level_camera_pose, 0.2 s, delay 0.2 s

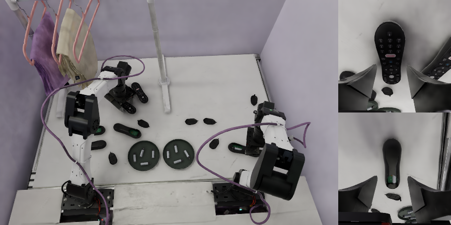R 336 910 357, 21 97 -8, -25 -2 -97, 65. L -227 943 594, -15 98 14, 64 -1 77, 65. Camera 967, -1 86 50, 100 1 0
R584727339521597492475498403065 L443736398485598514564499577065

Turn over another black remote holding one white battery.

R584727340521598494475499403066 L443736398485598514564499577066
